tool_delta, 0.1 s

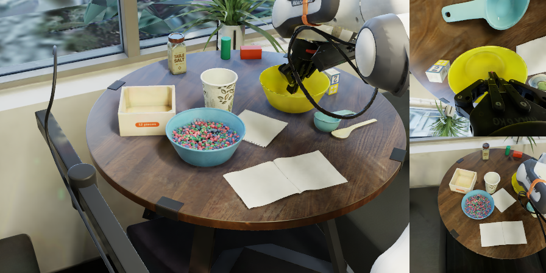R 218 705 1285, -16 96 21, -81 -1 -59, 6. Camera 759, 0 55 83, 100 0 0

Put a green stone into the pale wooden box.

R494486517501497501495
